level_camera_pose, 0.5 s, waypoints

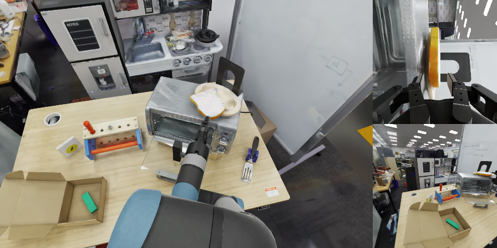R 76 627 411, 28 10 95, 2 -100 10, 39. Camera 914, 0 84 55, 100 0 0
R519657353528510595502400510039

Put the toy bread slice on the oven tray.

R521656362528510595503400510039
